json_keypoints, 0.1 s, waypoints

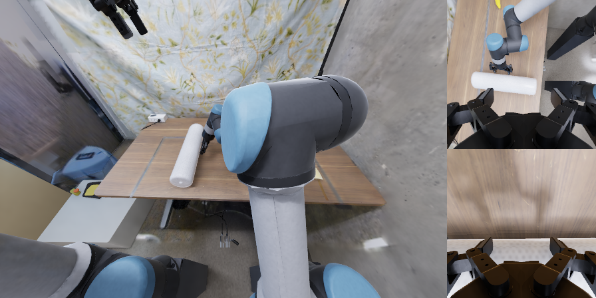R 592 174 62, 0 42 -91, -100 1 0, 85. L 451 240 609, 3 -31 -95, -100 -9 0, 85. Camera 37 15 630, 69 3 -72, 3 -100 -2
{"right": {"points": [592.0, 123.3, 170.3, 644.9, 173.5, 61.5, 540.0, 175.0, 61.8]}, "left": {"points": [447.2, 276.8, 722.9, 398.4, 235.2, 608.7, 502.9, 244.8, 608.7]}}

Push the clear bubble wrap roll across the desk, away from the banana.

{"right": {"points": [593.5, 151.8, 171.3, 646.8, 202.2, 62.8, 541.8, 203.5, 62.6]}, "left": {"points": [447.5, 276.4, 722.7, 398.7, 235.2, 608.3, 503.2, 244.6, 608.5]}}
